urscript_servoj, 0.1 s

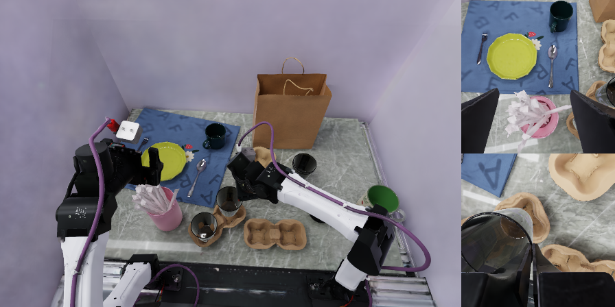R joints 55 100 89 -51 12 38, 245 19 160, 44 25 -86, 27 -95 -14, 4. L joints 4 51 80 -56 12 6, 238 288 351, 89 -16 -44, -17 -99 1, 87. Camera -120 39 935, 56 3 -83, 5 -100 0
servoj([0.9522, 1.7487, 1.5537, -0.8937, 0.2086, 0.6653]) # right
rq_move(244) # right
servoj([0.0651, 0.8918, 1.3889, -0.9745, 0.2142, 0.1042]) # left
rq_move(2) # left

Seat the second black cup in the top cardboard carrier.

servoj([0.9534, 1.7357, 1.4491, -0.7886, 0.2110, 0.6657]) # right
rq_move(255) # right
rq_move(0) # left
